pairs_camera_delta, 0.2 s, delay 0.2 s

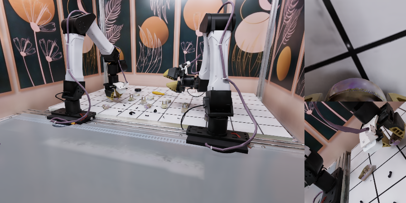R 73 -107 886, -94 -9 32, 24 48 84, 79. L -220 -23 1050, 0 95 32, -67 24 -71, 36. Camera 295, 0 -96 -28

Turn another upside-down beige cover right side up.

R: position x=+0 y=+0 z=+0 rotation rx=+0.0 ry=-0.1 rz=+0.0 grip=+1 | L: position x=-2 y=+7 z=-9 rotation rx=-2.6 ry=-0.1 rz=+0.5 grip=-36
